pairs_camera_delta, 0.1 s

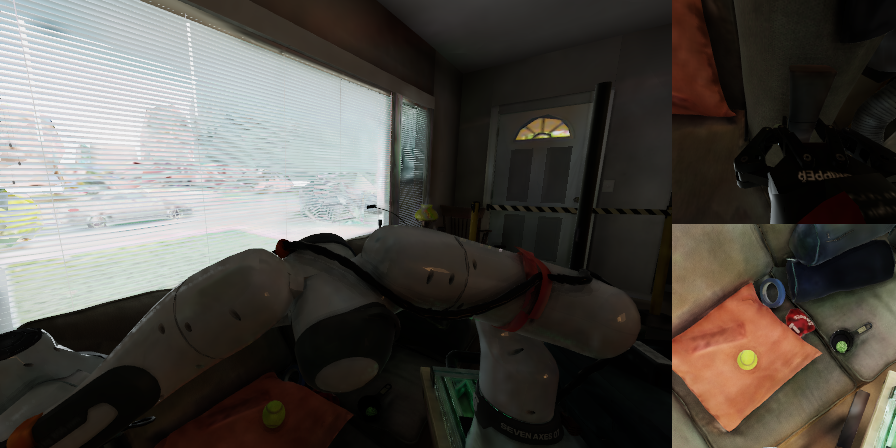R -521 477 461, -24 92 30, -57 12 -81, 52. Camera 833, -1 -99 -17

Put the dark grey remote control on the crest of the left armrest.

position x=-9 y=+10 z=+6 rotation rx=+2.0 ry=+0.5 rz=+0.2 grip=-40
